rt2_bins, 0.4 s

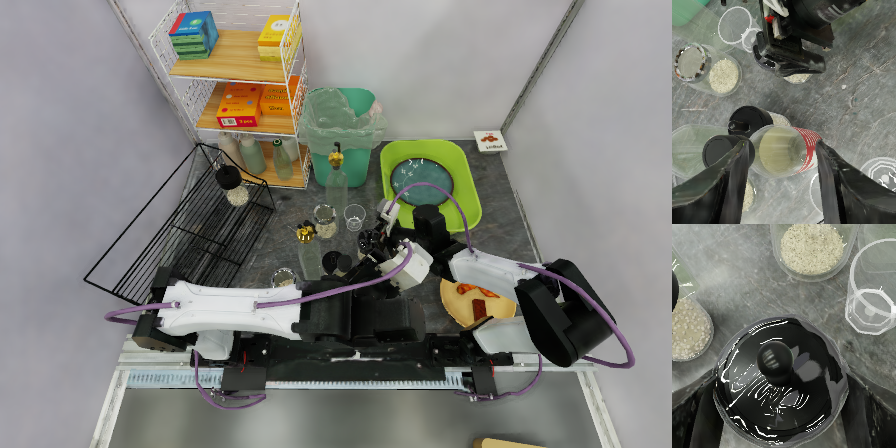R 274 -56 101, 39 84 -38, 90 -43 -3, 61. L 114 -42 279, 80 -34 -49, -54 -76 -36, 39. Camera -114 17 859, 50 2 -86, 0 -100 -2

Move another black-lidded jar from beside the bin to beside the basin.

0 126 127 118 127 131 128 194 128 128 128 128 128 128 132
